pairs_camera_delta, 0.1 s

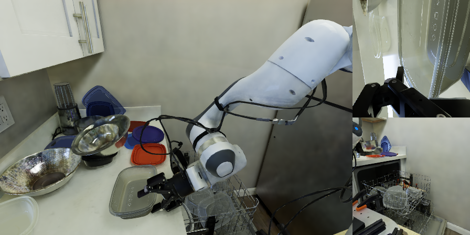R -100 276 553, -89 45 2, 42 80 43, 79. Camera 528, 2 -91 -41

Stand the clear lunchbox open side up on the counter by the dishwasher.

position x=+44 y=-13 z=-2 rotation rx=+0.6 ry=+0.2 rz=-0.1 grip=+1
